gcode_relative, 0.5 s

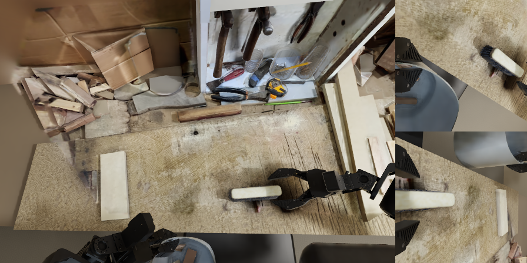R 256 -36 86, -8 79 -61, 100 9 -1, 68. L 105 280 133, 10 -54 -84, -83 -50 22, 10. Camera 159 202 864, 36 1 -93, 2 -100 -1

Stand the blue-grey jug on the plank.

T1 G91 G1 X10.5 Y-23.8 Z35.9 A-0.1 B0.0 C0.0 S69.6
T2 G91 G1 X102.7 Y25.4 Z65.9 A1.2 B-3.7 C0.4 S0.0
